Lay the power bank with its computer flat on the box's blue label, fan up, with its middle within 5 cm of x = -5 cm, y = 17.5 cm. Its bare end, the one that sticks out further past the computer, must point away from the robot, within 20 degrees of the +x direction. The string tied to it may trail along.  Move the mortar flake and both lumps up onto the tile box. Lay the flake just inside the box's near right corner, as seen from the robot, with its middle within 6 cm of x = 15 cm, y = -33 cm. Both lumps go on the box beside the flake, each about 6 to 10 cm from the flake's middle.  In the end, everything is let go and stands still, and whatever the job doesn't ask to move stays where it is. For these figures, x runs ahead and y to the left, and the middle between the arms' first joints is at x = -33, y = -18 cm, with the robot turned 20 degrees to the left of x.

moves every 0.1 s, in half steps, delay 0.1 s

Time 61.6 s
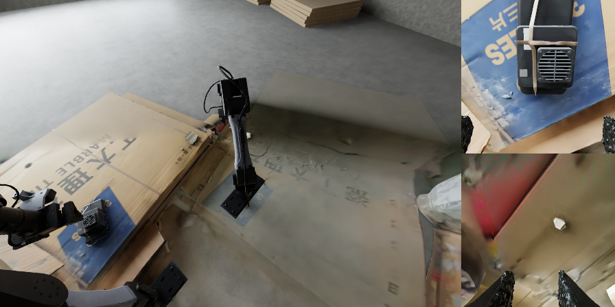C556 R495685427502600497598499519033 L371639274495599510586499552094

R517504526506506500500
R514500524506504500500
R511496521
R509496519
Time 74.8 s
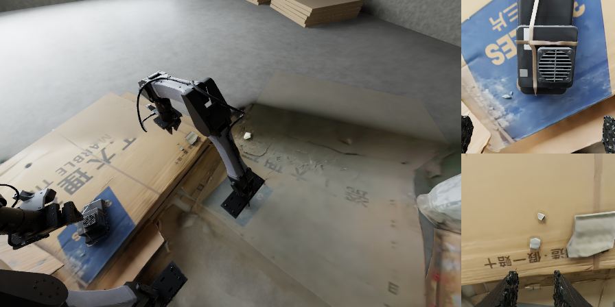C556 R433645377493600507560498580027 L371639274495599510586499552094

hold
hold
hold
hold
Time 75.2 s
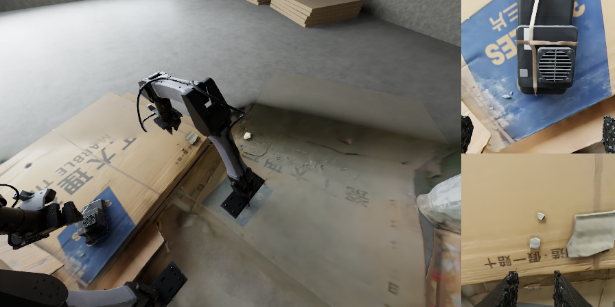C556 R433645377493600507560498580027 L371639274495599510586499552094

hold
hold
hold
hold
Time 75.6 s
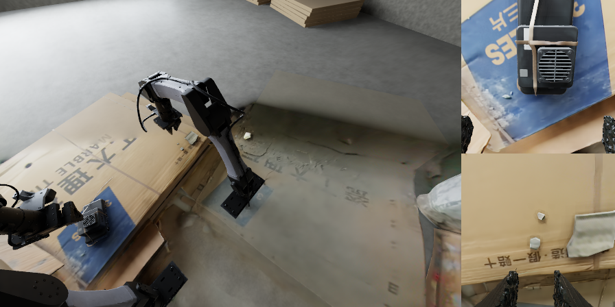C556 R433645377493600507560498580027 L371639274495599510586499552094

hold
hold
